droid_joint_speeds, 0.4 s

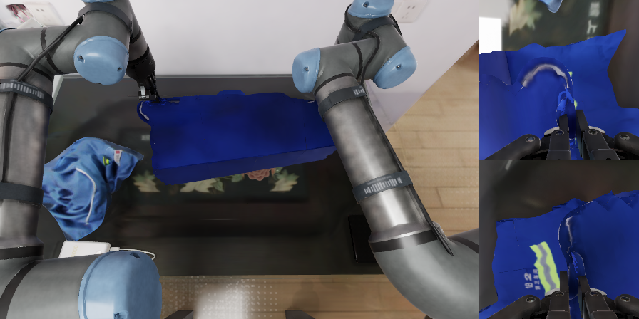R joints -76 -120 -57 -92 90 101, 719 -265 290, 2 0 -100, -100 -4 -2, 10. L joints -85 -116 -55 -98 90 -91, 689 235 340, 1 0 -100, 100 9 1, 9. Camera 229 -2 920, 42 0 -91, -1 -100 0

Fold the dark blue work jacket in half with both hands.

[-0.01, -0.12, 0.14, 0.00, 0.00, 0.03, 1.00, 0.00, -0.14, 0.16, 0.01, 0.00, 0.02, 1.00]
